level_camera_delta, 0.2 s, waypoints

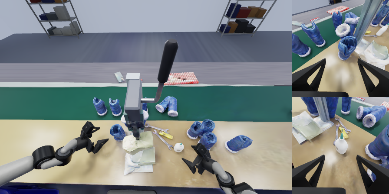R 222 667 168, -56 58 59, 72 0 69, 88. L -249 595 247, 59 55 59, 71 -1 -70, 89. Camera 739, -1 76 65, 100 2 0

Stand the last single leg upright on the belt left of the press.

R500500500500500500502 L507502490500500501501
